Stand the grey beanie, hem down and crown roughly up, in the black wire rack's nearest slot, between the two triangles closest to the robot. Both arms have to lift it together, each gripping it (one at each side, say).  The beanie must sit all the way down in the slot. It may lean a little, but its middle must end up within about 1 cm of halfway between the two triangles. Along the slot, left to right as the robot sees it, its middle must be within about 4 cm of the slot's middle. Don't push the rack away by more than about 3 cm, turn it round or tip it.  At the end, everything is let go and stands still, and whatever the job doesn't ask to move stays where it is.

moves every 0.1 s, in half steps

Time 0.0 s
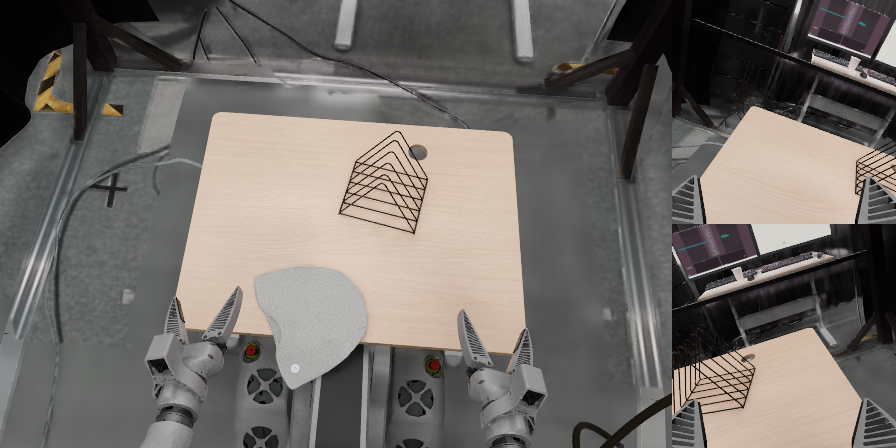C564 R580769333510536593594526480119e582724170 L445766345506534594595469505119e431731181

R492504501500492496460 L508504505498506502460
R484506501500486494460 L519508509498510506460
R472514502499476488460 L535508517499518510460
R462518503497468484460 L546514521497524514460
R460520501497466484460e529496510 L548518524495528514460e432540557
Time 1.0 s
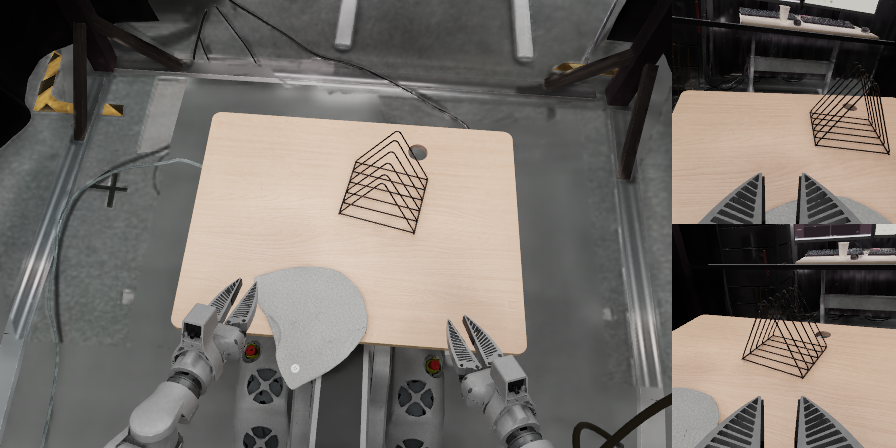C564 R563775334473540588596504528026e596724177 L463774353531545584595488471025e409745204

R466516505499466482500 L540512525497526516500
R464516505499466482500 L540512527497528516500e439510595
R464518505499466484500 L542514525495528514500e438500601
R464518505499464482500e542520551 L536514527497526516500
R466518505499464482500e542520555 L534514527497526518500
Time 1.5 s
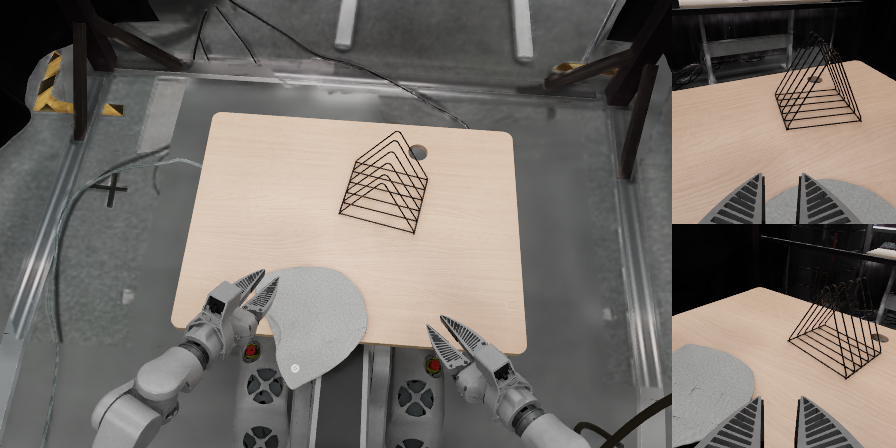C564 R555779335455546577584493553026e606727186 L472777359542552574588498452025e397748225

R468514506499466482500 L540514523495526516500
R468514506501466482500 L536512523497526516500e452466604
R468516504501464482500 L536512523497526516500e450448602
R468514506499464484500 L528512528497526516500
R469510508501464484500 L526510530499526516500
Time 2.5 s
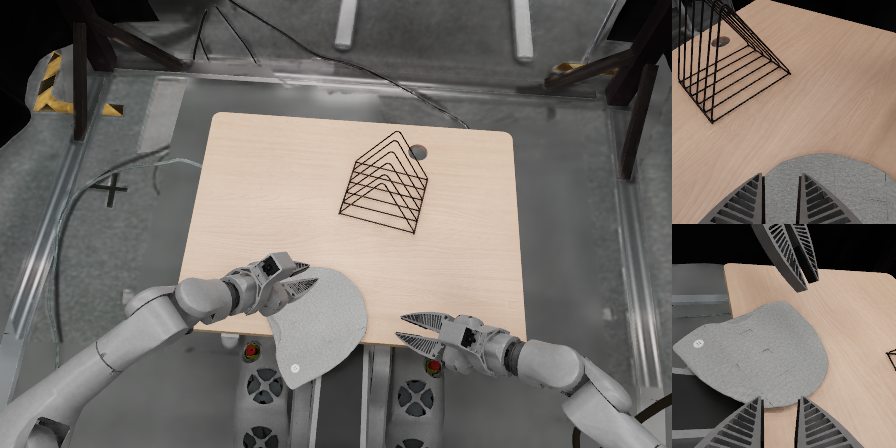C564 R539787336434564540534477591026e628721223 L493789365554571544555510417025e384726274

R472512504501464482500e522464599 L519496539501524516500
R472512504501464482500e514476599 L521494539501524514500
R477500518503464484500 L523494536501524514500
R483488533509462483500 L525494534501524514500
R479484538508458479500e467604597 L527492532501524514500e532458576
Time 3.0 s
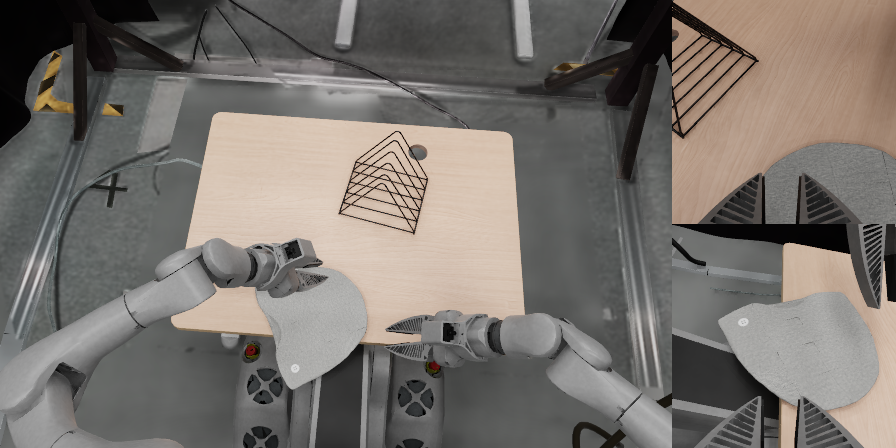C564 R534795332434573518504480598026e629721244 L499794369552581527530512405025e391717295

R471486538508452477500e452618612 L527492532501524514500e536456571
R459482539508448479500e444606629 L525490536501526512500
R457482541508448479500e444572635 L524494530499526512500
R463480543509454481500e450538626 L524496526499526512500
R471478542509462487500 L526498524499526512500
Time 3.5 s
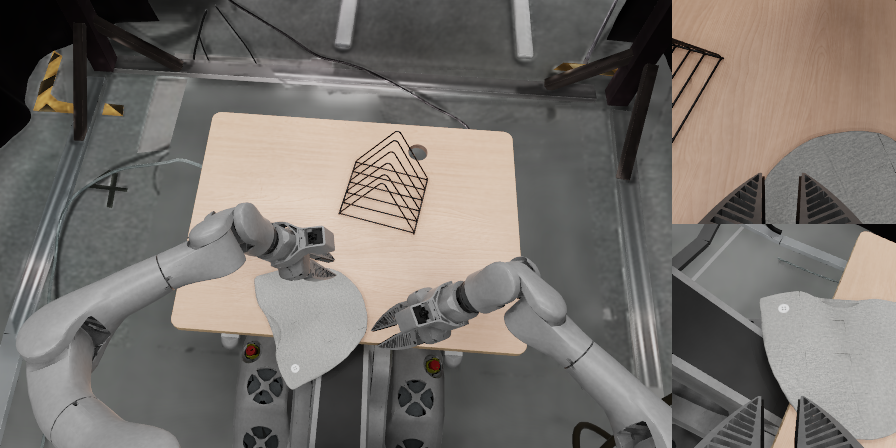C564 R528798334445584495464482592026e619737267 L504797372546588513506511401025e401709311

R480494526505466488500 L524500522499526514500
R481504513503466486500 L523502518499526514500
R488498523505466484500 L523502518499526514500
R490492531507466485500 L519506515497526514500
R490490531507466485500 L519506513497526512500
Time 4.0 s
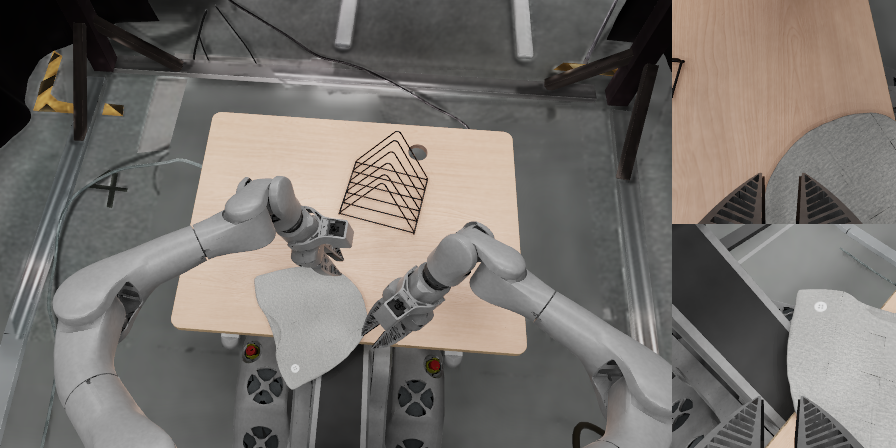C564 R524802334459589480439489578026e614730286 L508801374536593501485507401025e413703322

R492488525505478492500e484444559 L513500511500516506500
R492488523506480494500 L511502509500514506500
R495500514503478492500 L504510504499516510500e544464523
R494506504501478490500e472462548 L508508505499516510500e548458524
R495498508502488494500e484462533 L509488515502508504500
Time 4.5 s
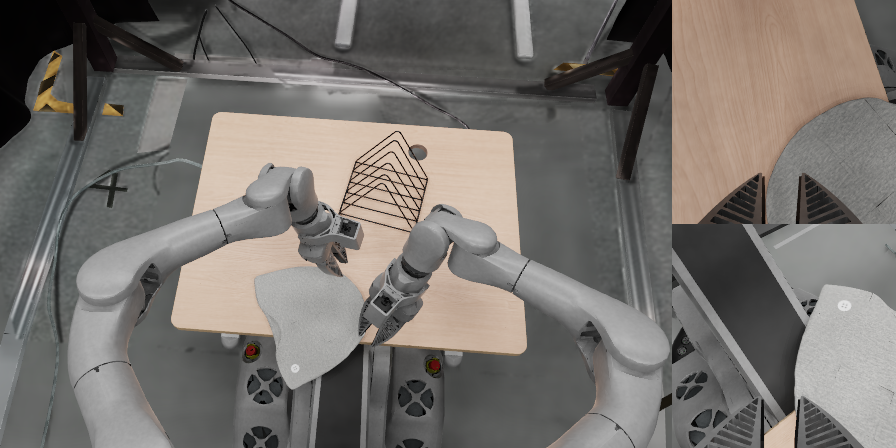C564 R523804335472592474424495564026e609720298 L509804375528596494470503405025e423697327

R493494515502488496500 L509494509500508504500
R497502508502484494500 L504506500496512506500
R496506500500482494500e476474530 L504506502498512506500e539472513
R498506502500484494500e476470530 L504504504498512506500e537468511
R495498508502486494500 L505496512500512506500
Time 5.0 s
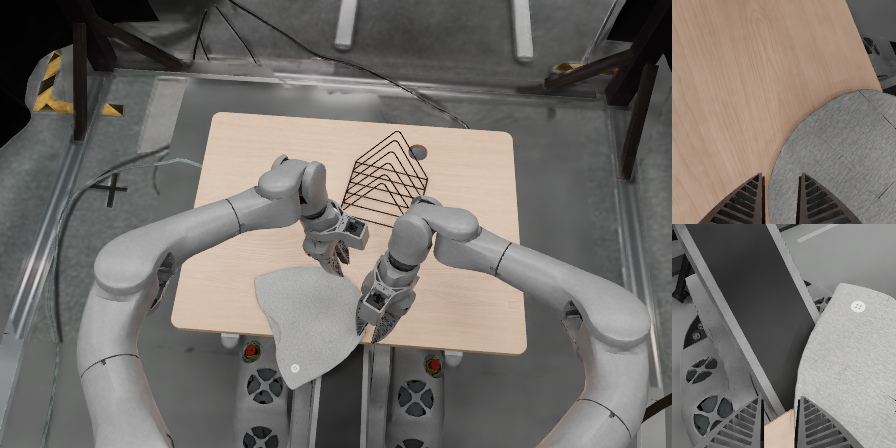C564 R522805336480594471416499554026e603714306 L511805375523597490461500408025e431693329

R494498504502492496500 L506496506500506502500
hold
R504502500
R504502500
R504502500
hold
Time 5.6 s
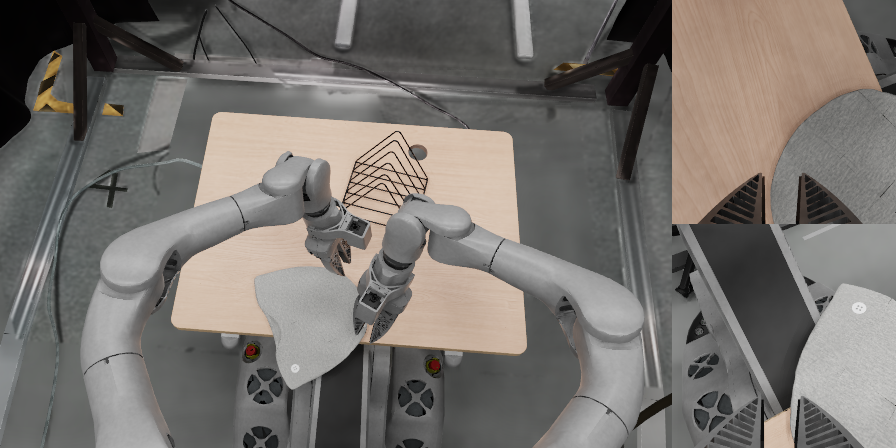C564 R522805337482594471415500552026e601714307 L511805375522597490459500409025e433692330

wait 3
R491520511500498500500 L489520509
R483538519 L479536516500498500500
R485532511500498502500 L481534510
R488530503e485486513 L488534501e510500503
R492532503e485478515 L490538501e514498503
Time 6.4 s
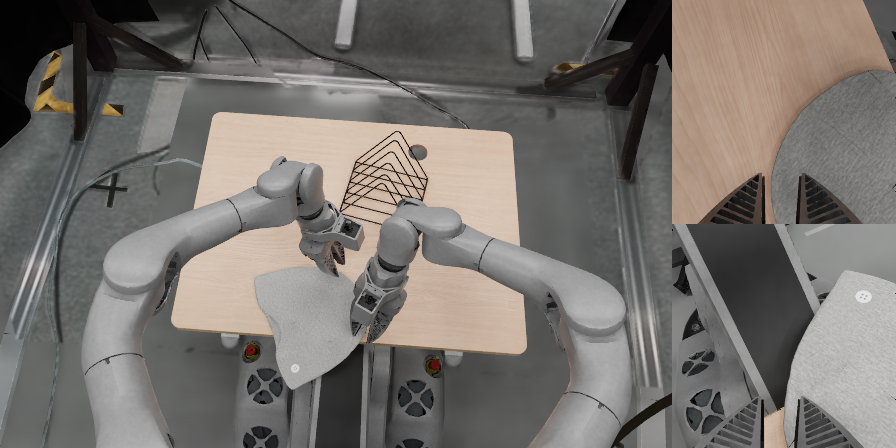C564 R521813338483594470414501551026e597715309 L508812377522597490460499408025e434694330

R489518515502498502500 L494526506
R489516511 L498520506
R492518503 L500522498
R496518498e489478513 L500522494
R498516498e491470515 L500520496
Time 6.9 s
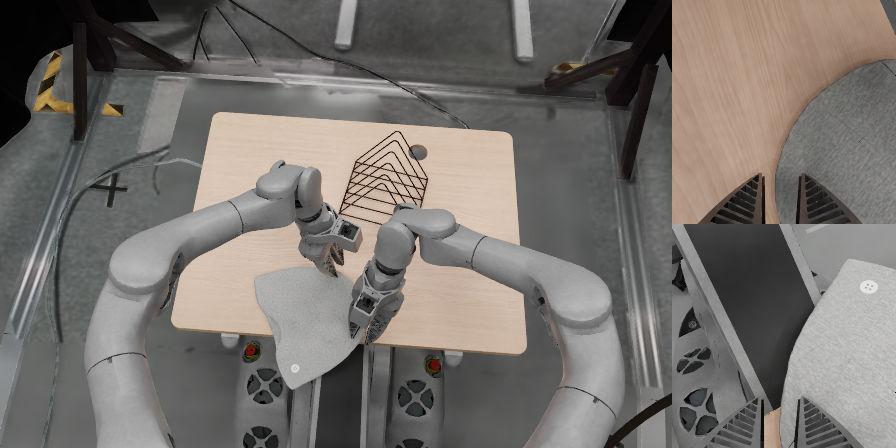C564 R520818339483594470414501550026e595713311 L507816379522597490460500408025e435695330

R493500513 L498518498e512496503
R492502507 L498516496e512492503
R494508500 L502506502
R496510498e491484509 L502506502
R496510496e491480511 L500510500
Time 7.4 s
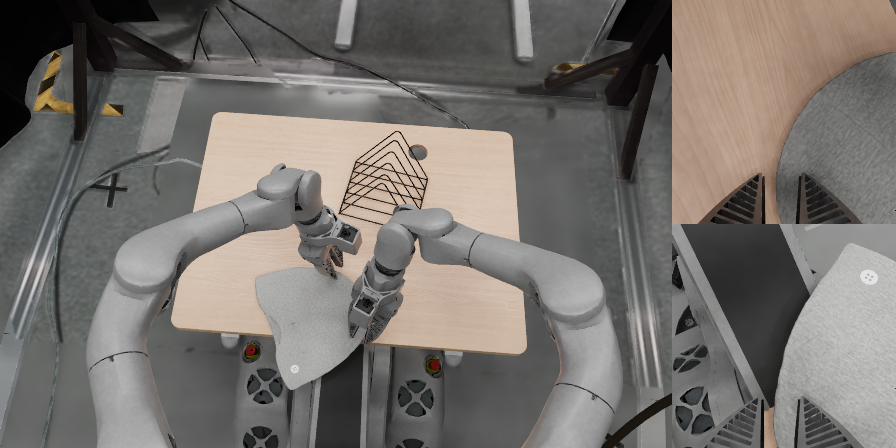C564 R520820340483594470414500550026e594710313 L507819379522597491460500408025e437695331

R494498506 L500508496
R494498504 L500508494
R496498500 L500506494
R496498500 L500506494
R496498500 L500506494
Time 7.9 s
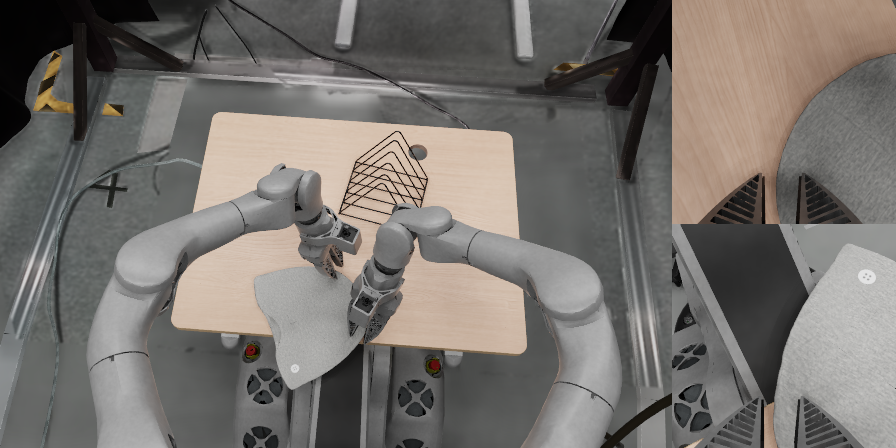C564 R519820340483594471413500550026e593708313 L507819379522597491460500408025e437695331

L500506494
L502504496
hold
hold
hold
hold
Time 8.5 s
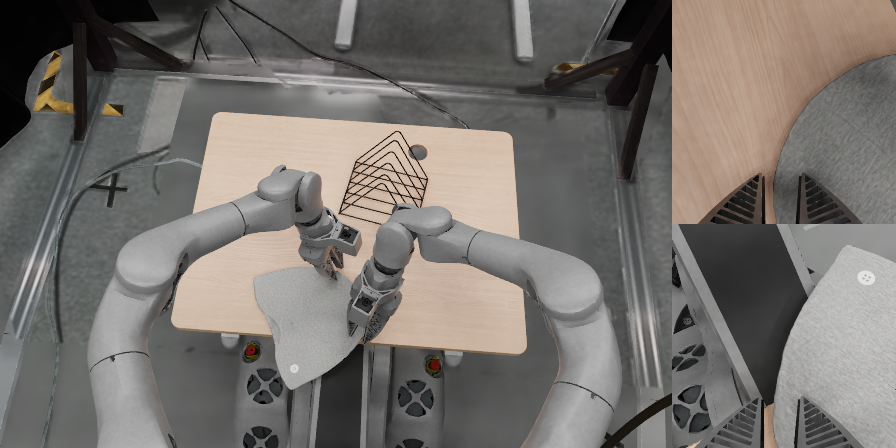C564 R519820340482594471414499550026e593708313 L507820378522597490460500408025e438695331

R500500500500500500474 L500500500500498500475
R500500500500500500474 L500500500500498500475
R500500500500500498492 L498500500500500502493
R500500500500500498492 L500500500500500500493
R502502500500500500492 L498498500500500500493
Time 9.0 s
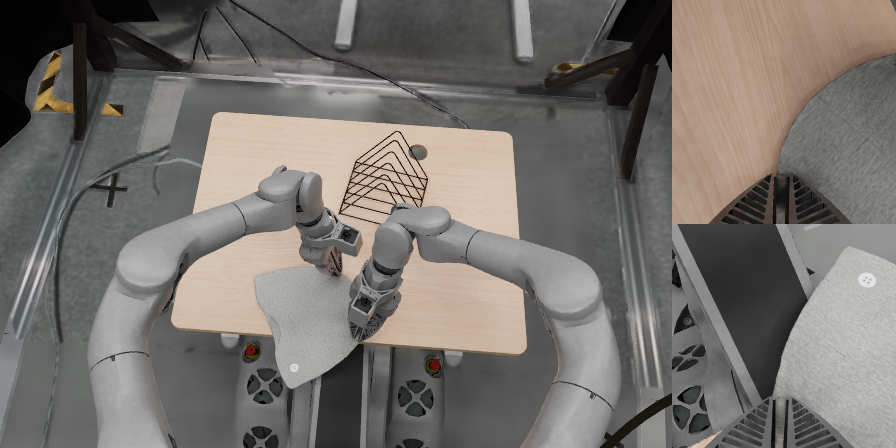C564 R519820340483594471413500550008e593708314 L507820378522597490460500408008e438696331

R502502502
hold
hold
hold
hold
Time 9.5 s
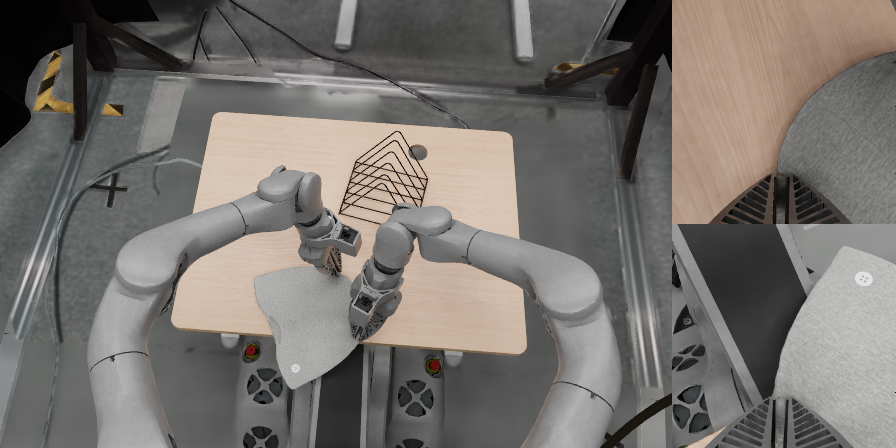C564 R519820340482594471414500550008e593708314 L507820378522597490460500408008e437695331

hold
R500488500502498496492 L498486502502498498494
R500474500502496494492 L498474502504496494494
R502450506505494488492 L496450504505494488494
R503434510507494485492e481430519 L492436507505492486493
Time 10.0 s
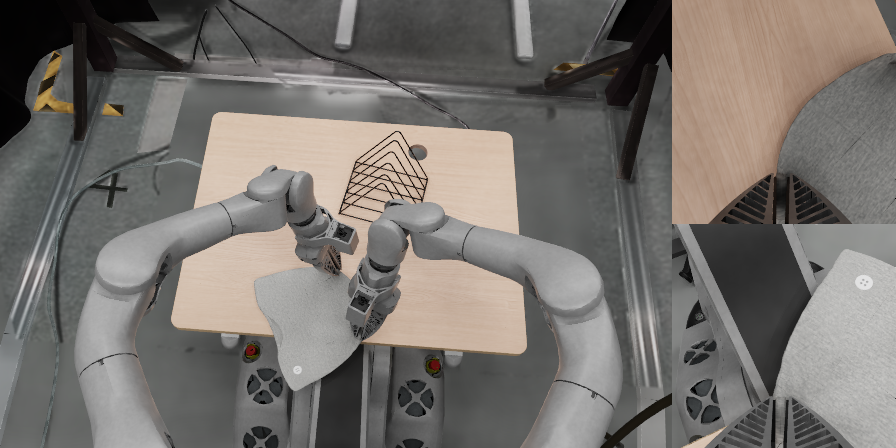C564 R520814340489595471412504547008e591703315 L507814378527596493463503407008e429692329

R504410520509490481492e472410522 L489414513509486481494
R510394531512484479492 L489398517510482477494
R513390535514482477492 L486394521512480477493
R513392537514480479492 L486398525512480479493
R515394543513480481492e454410506 L488400527513478481493
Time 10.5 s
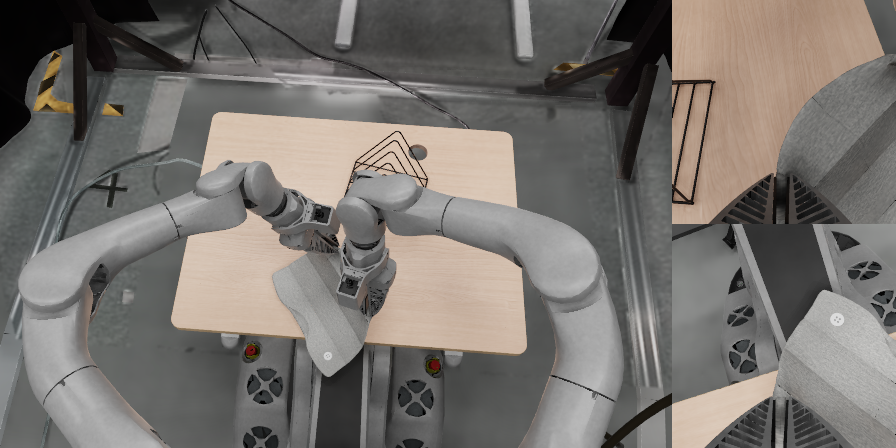C564 R524790346510597480408517535008e583683319 L505789382545589507479518404008e409685320

R517396545513478481492e446396498 L492400529513476481494
R522394554517476481492 L494404531513476481494e444496454
R522396556517474481492 L494408533513476481494e451502458
R527402558515474483492e446406478 L494424529511474483494
R525402562517474485492 L496424530513474485494
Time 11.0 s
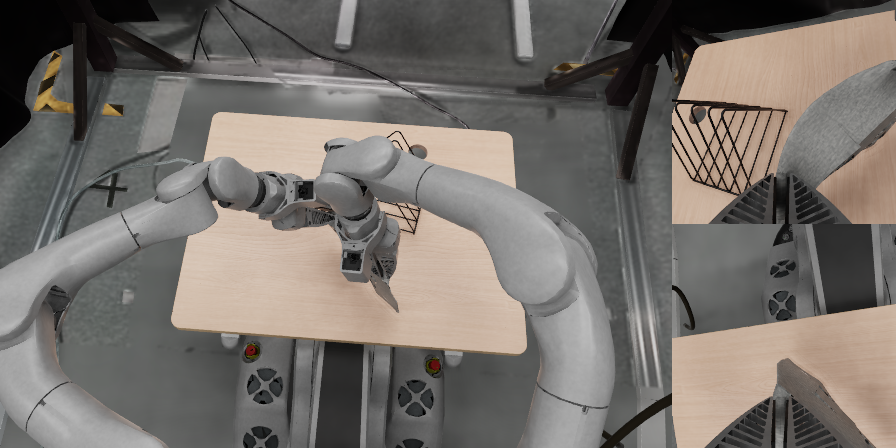C564 R530767359528596495406529519008e571662316 L505764390555579528504531405008e397682310

R523404566517474485492 L501422536515474487494
R529410566517474485492e468444476 L503424536515474487494
R529414570517472487492 L505428538515474487494
R530416572517472487492 L507432540515474487494e496514494
R532424574517474489492 L511436539515476489494e502518506
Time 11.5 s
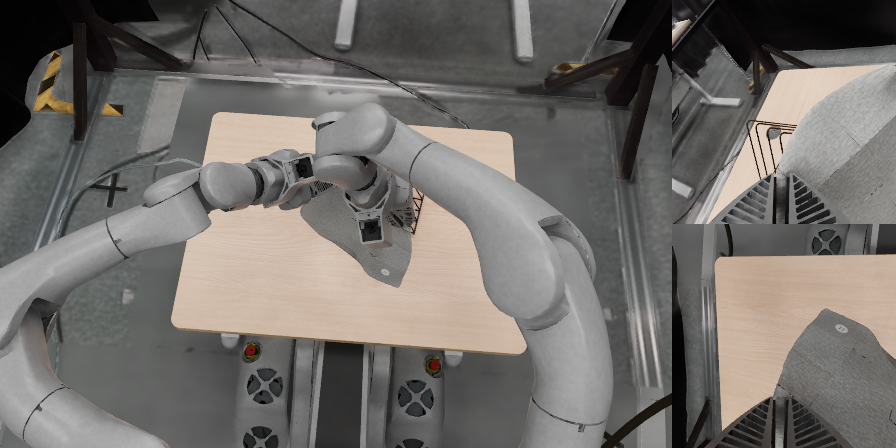C564 R539746376539590517408539502008e566651312 L506743401555566552530543415008e394681306

R530426574517474491492e490462477 L515452537513476491494
R530432578517474493492e490462477 L517452543513476491494
R532430584519474490492 L522448546515476491494
R528446574515478493492 L521460544514478493494
R521462559512484495492 L519474537512484495494
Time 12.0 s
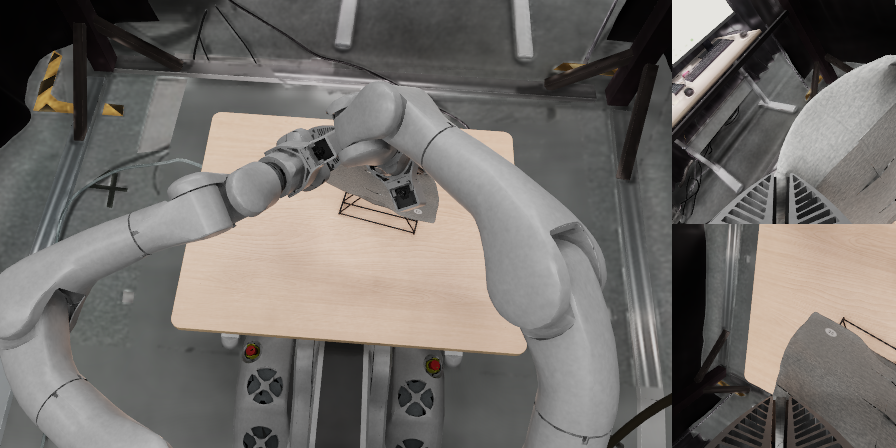C564 R547731396540583539413547489008e566646308 L510729412547553571549551429008e399685312

R513476541510488497492e499488492 L514486527508488495494
R509486533508490499492e500490494 L512490523506490496494
R509482533506492498492 L512494523504492498494
R506486530504494500492 L510496519504494498494
R502494520504496500492 L507498514
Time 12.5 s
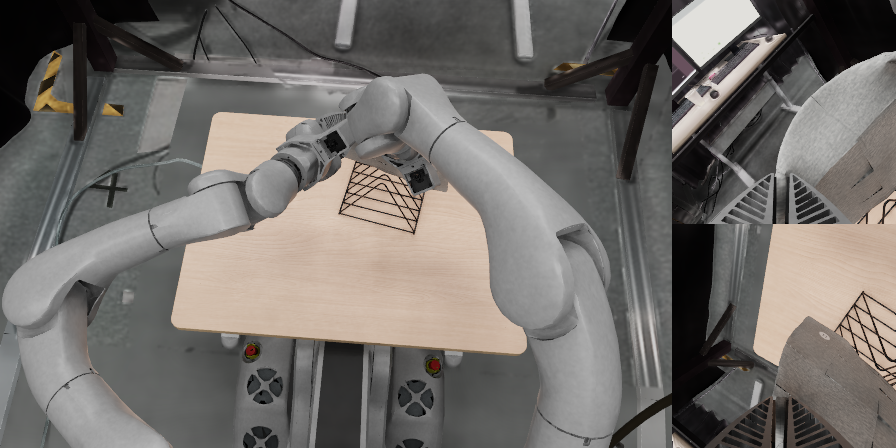C564 R550728404539580546415550485008e567646308 L512726417543548576555553436008e403687316

R501498514502496500492 L505500512502496498494e509490507
R499498516502496502492 L505498514e511488507
R501498514 L505490514502496498494
R501498510502498500492 L505494512
R499498508 L505498508
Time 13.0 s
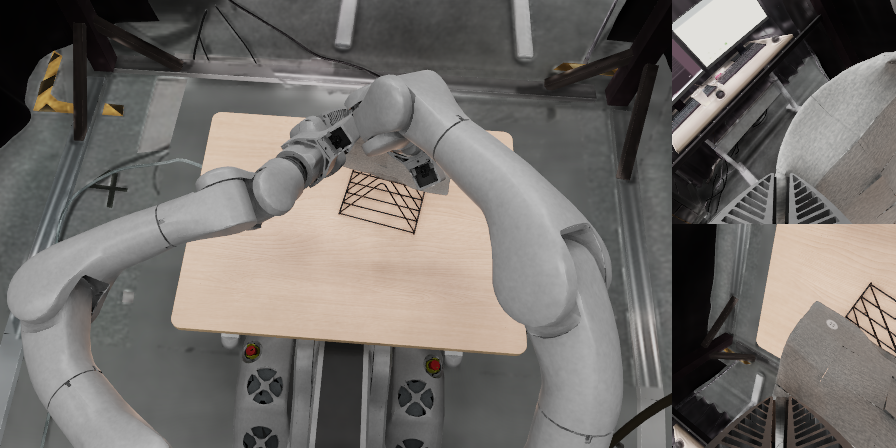C564 R552727408538579548415551484008e568647309 L514726420541547578557553438008e405686317

R494500506 L500500506
R497498508502498502492 L500500506502498500494
R497500508 L501502510
R497498508500498502492 L503504508e506490504
R494498504 L502504504e504490502
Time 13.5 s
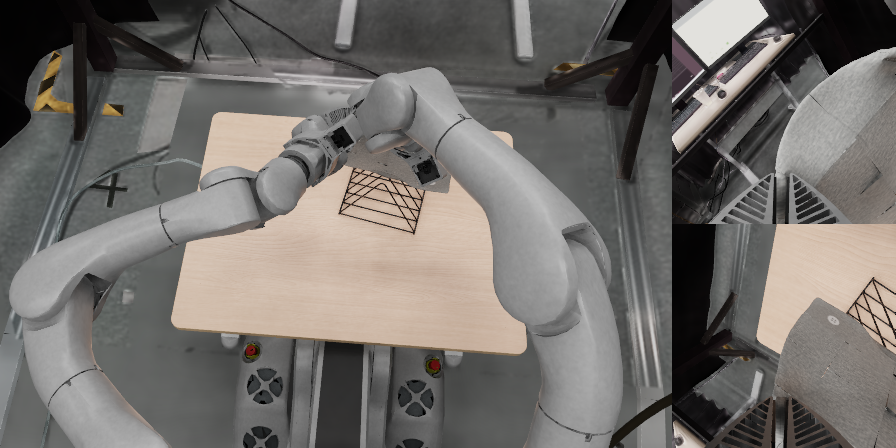C564 R552727410538579549415551484008e568647309 L514726421541547579557554438008e406685318

R496500500 L500494504
R496500500 L498496504
R494500500 L498498504
R494500498 L498498504
hold
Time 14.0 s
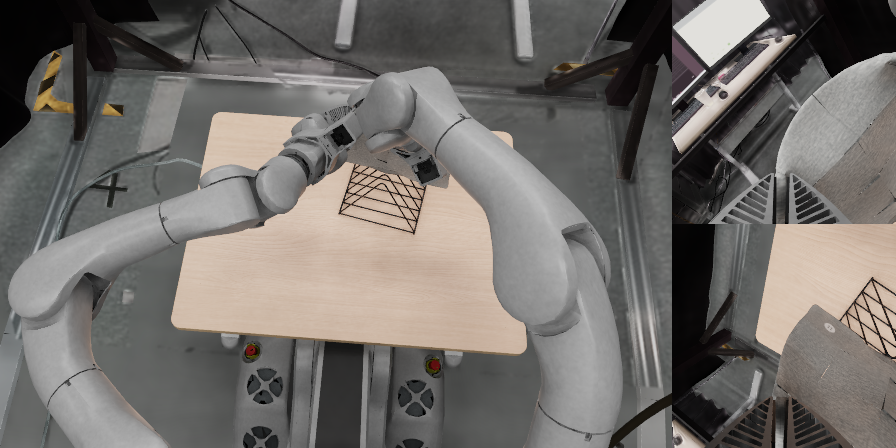C564 R552727410537579549415550483008e568648309 L514725422541546579558554439008e406685318

hold
hold
hold
hold
hold
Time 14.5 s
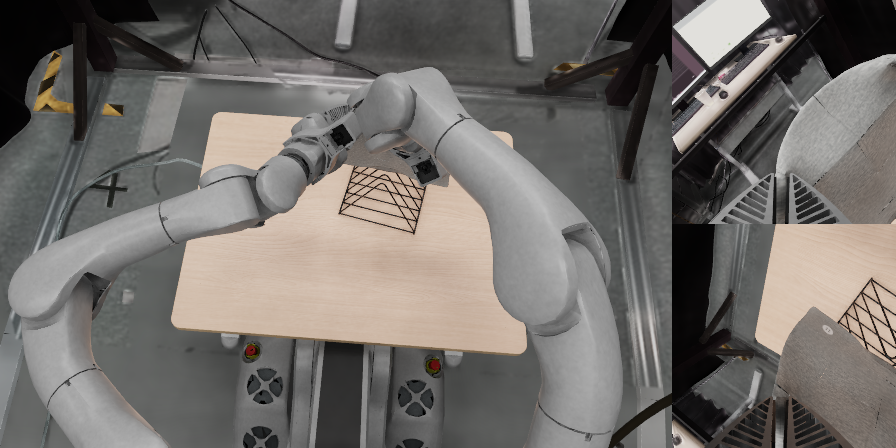C564 R551727409537579549415550483008e568647309 L514725422541546579558554439008e406684318

hold
hold
hold
hold
hold
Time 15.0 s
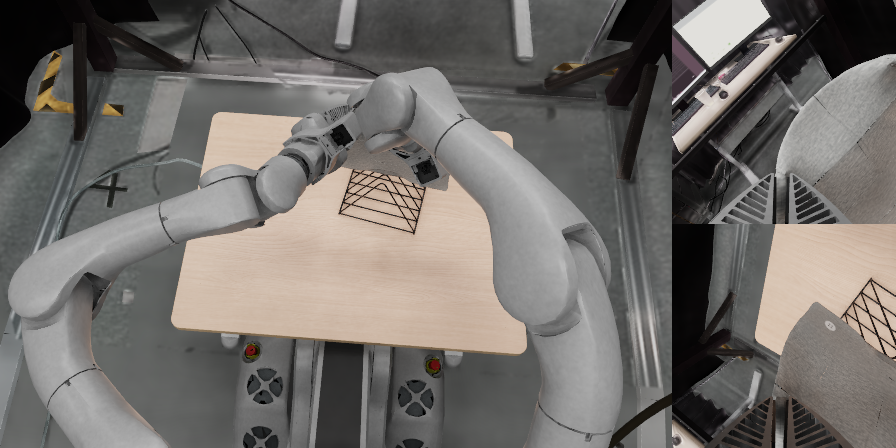C564 R551727409537579549415550483008e568647309 L514725422541546579558554439008e406684318

hold
hold
hold
hold
hold
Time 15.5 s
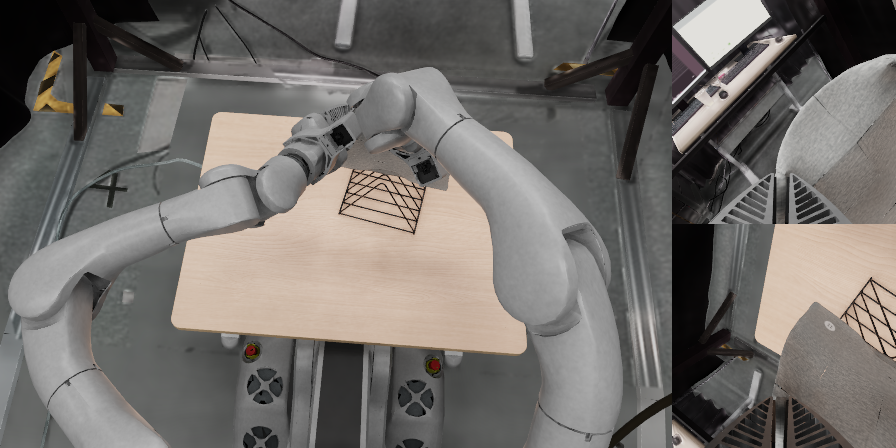C564 R551727409537579549415550483008e568647309 L514725422541546579558554439008e406684318

hold
hold
hold
hold
hold
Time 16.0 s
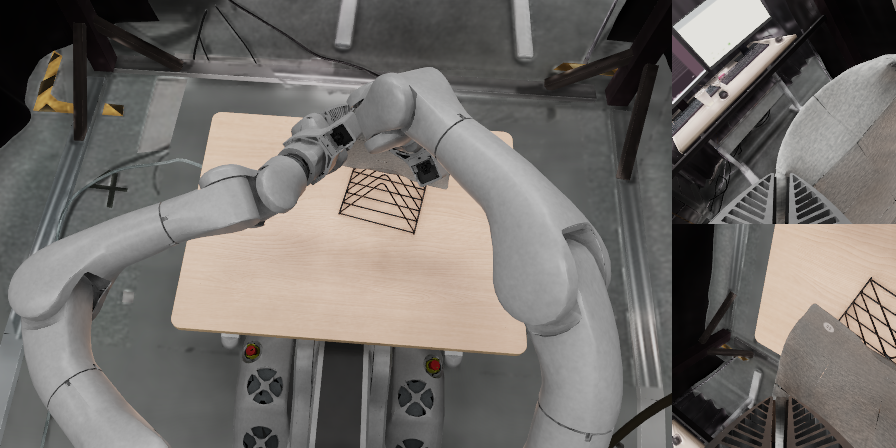C564 R551727409537579549415550483008e568647309 L514725422541546579558554439008e406684318

hold
hold
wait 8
R500504500 L500504498
R500506500 L500508498
R502512500 L500514498
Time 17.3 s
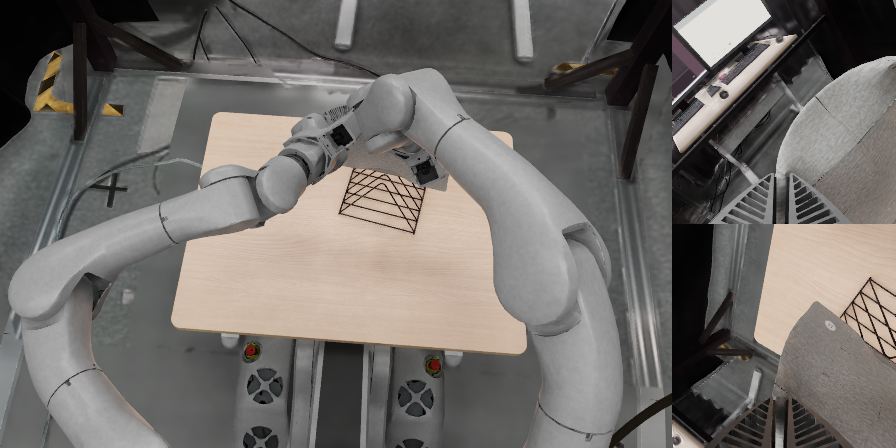C564 R551727409537579549415550483008e568648309 L514726422541546579558554439008e406685318

R502516500 L500518496500498500494
R502526500 L498526498
R504534500 L504536496
R506550498508500495492 L502550496508500497494
R508560497515500493492 L498560494516500495494
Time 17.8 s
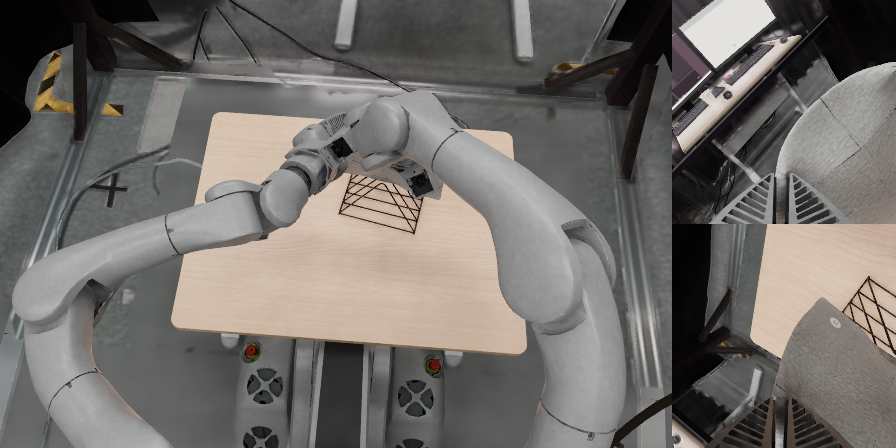C564 R550736409538576552416552485008e570648310 L514733422540542582560556442008e405691317

R504568494525500492492 L497578486522502494494
R504570494531500490492 L497580486527502492494
R501574488531498490492 L497586482529500490494
R501578488531498490492 L497586482529500490494
R499552490517498493492 L499560486516500495494
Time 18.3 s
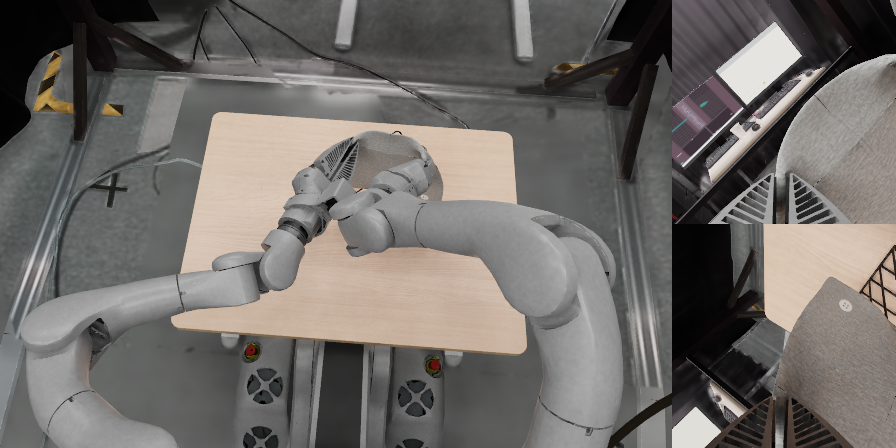C564 R551751408543557570420560500008e570651311 L513750420543517589563564457008e402710313

R497556490515498493492 L495558490516500495494e505564484
R502562496525500488492e436542525 L498558494527500492494e517584481
R499560488515500493492e435526515 L497564488514500495494
R489550491515496493492 L501562488512502495494
R496548498519498492492 L500544496522502494494
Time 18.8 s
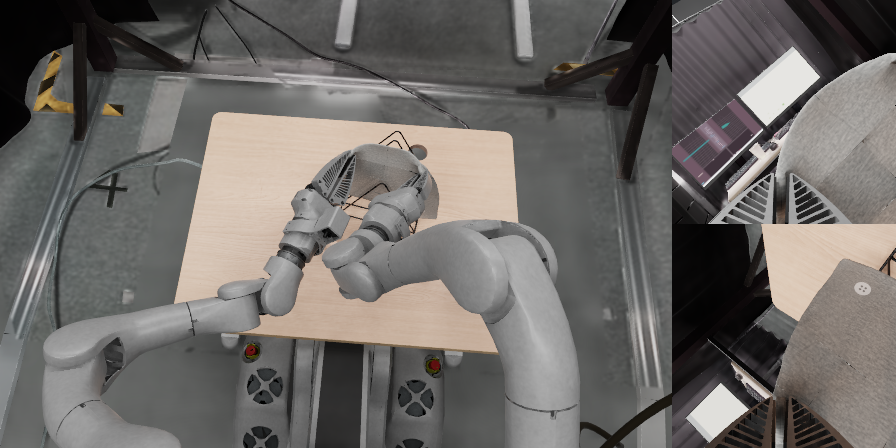C564 R551761407546542578424564510008e560658315 L513758419543501590566568468008e405722310

R495558490517498493492 L499562490518500495494
R495550492514498493492e451560514 L501548492516500495494
R496542494512498495492e457552509 L503540492512500497494e527554484
R494530496512498495492 L502532494510500497494e521548480
R496526498508498495492 L501532492506500498494
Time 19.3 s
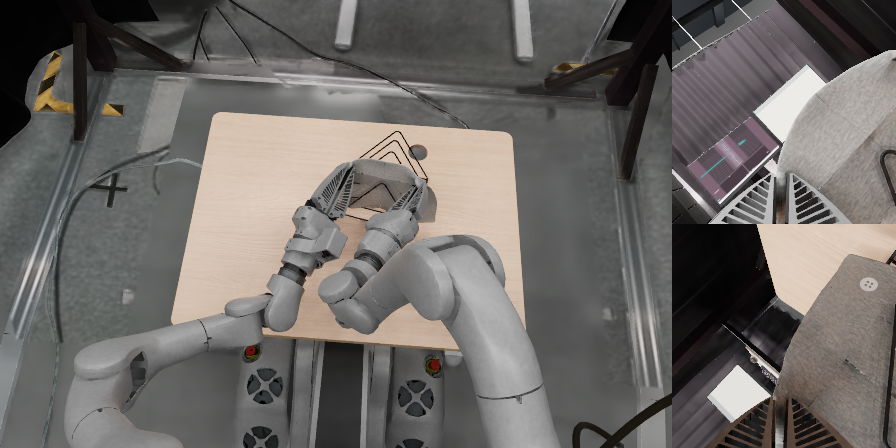C564 R551771406548529583427566519008e550673319 L512770418543486589569569478007e413735307

R496522498506498498492 L502526494506500498494
R498516500 L502512496
R498514500504500498492 L502512496504500500494
R500512502506500498492 L502512496506502500494e509528483
R500514498 L502514496e510532479
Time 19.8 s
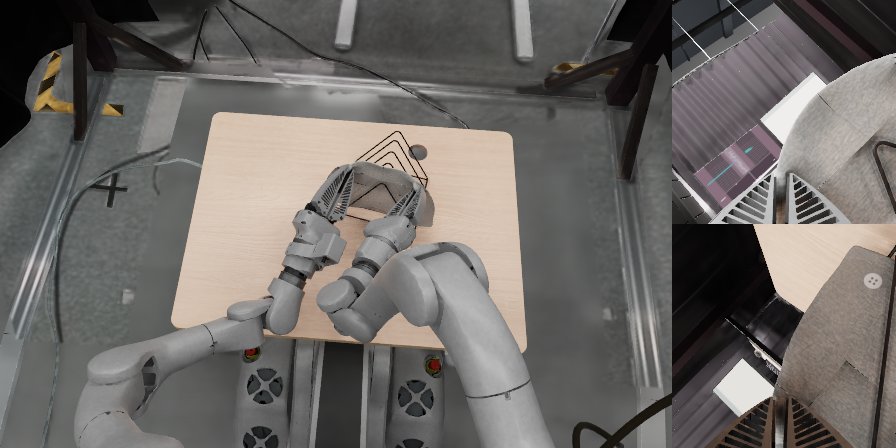C564 R551774406548525584428566521008e547678320 L512771418543481588570569481007e416740306

R500514498504500498492 L501524492502500498494
R502510500 L503518492
R498508500 L500506498
R500504500
hold
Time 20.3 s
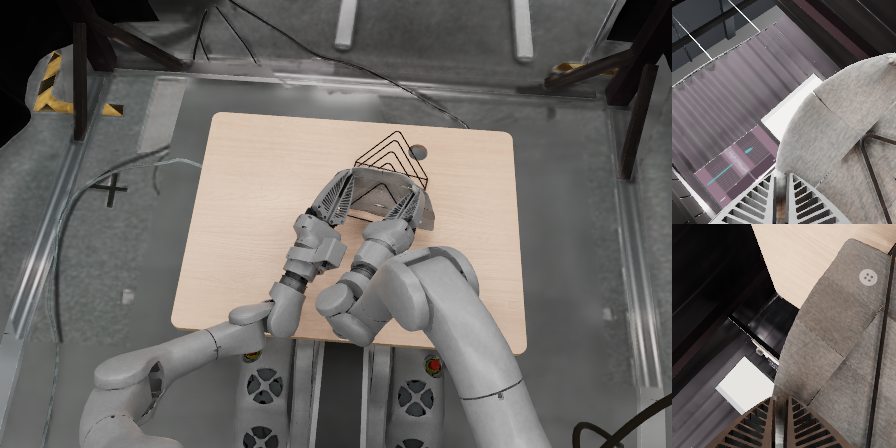C564 R550776406548523585429566523008e545681319 L512774417543480588570569482007e418743305

hold
hold
hold
hold
hold
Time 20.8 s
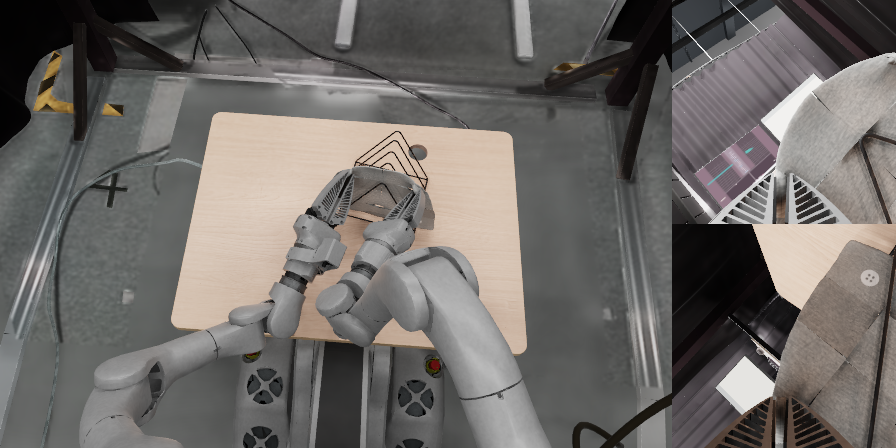C564 R550776406548522585429566523008e545681319 L512774417543480588570569482007e418743305

hold
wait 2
R502500500
R504500500 L498502500
hold
hold
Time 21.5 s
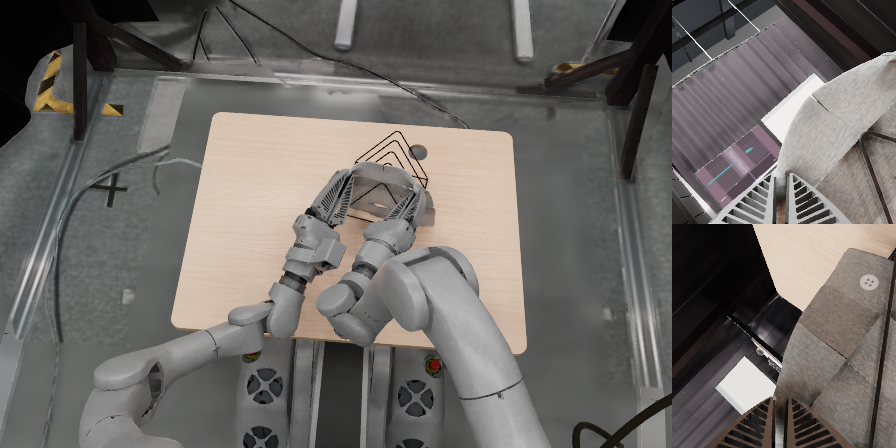C564 R551776406548523585429567523008e545681320 L512774417543480588570569482007e418743304

hold
hold
hold
hold
hold
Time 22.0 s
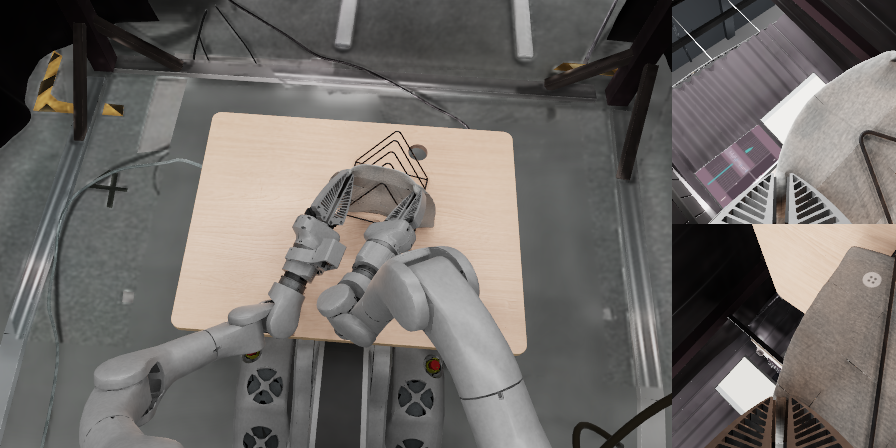C564 R551776406548523585429567523008e545681320 L512774417543480588570569482007e418743304

hold
hold
hold
hold
hold
hold
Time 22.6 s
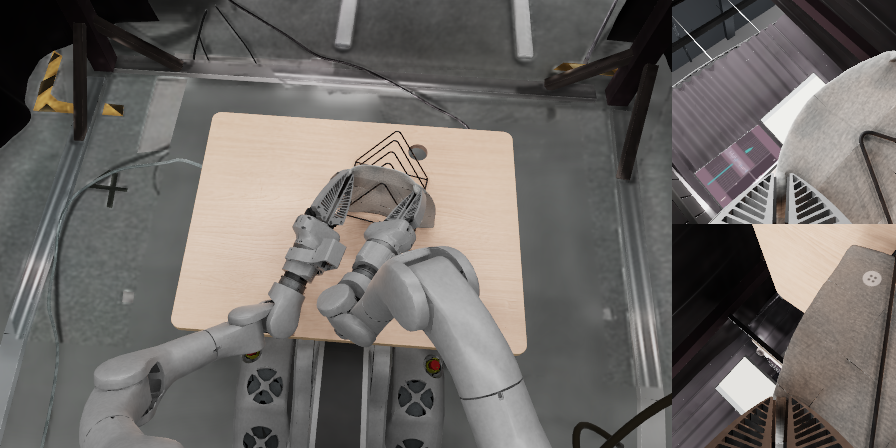C564 R551776406548523585429566523008e545681320 L512774417543480588570569482007e418743304

R500500500502500500528 L500500500500500500530
R500500500502500500528 L500500500500500500530
R498502498500500500523 L500500500500500500522
R500502498500500500505
hold
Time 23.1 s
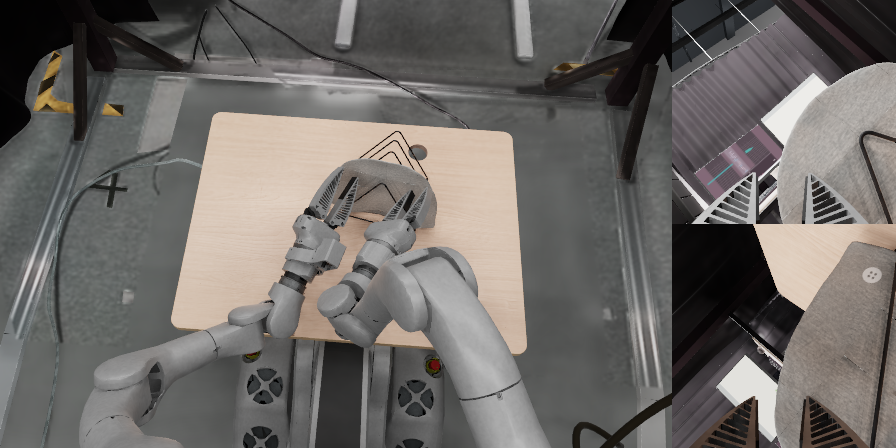C564 R551776406548522585429566523034e544681319 L512774417543480588570569482034e418743304

hold
hold
R500500494 L498500496
R499500490 L497500490
R498492478 L490496473
R496484468 L481492459
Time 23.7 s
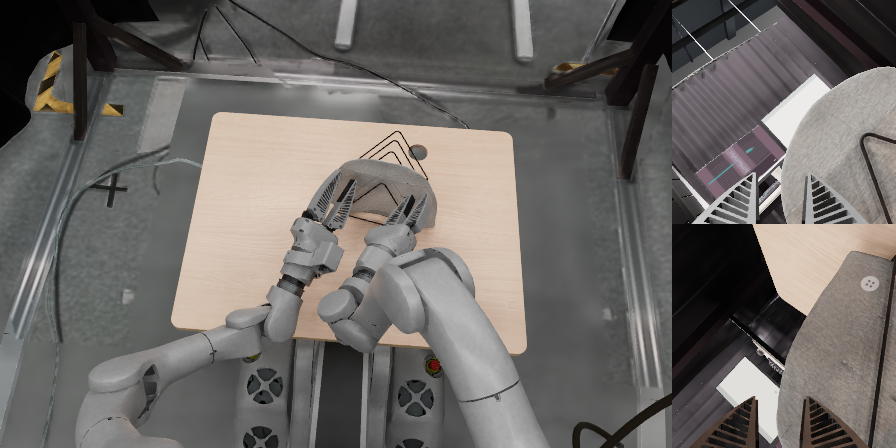C564 R551776402548523585429566522034e543679319 L510773414543480588571569482034e415742303

R499462464 L467482460e449504458
R508446467 L460478469e446500454
R510446473 L462488471
R516434475 L458480477
R522418472 L445460486
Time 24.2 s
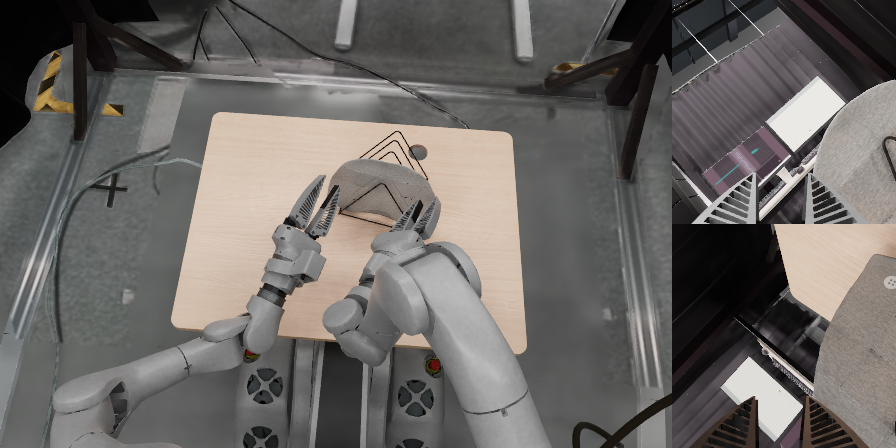C564 R553766395548524585428566522034e542668316 L502768408543479588570569482034e404740295

R515440485 L461474493
R504472498 L486492497e487498485
R498494500 Le499508490
L504506496
L506502496
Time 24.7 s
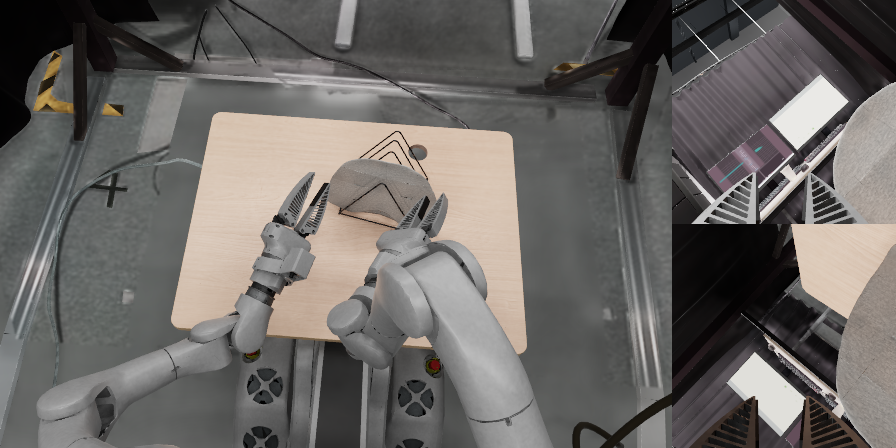C564 R555759393548522585429567523034e542661313 L497764407542480588570569482034e400738293

L504500498
hold
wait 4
R497514510496500500490 L513508507498500502491
R494528523494500502490 L525516516494500502491
R491548535490498503494 L538524527492498503495
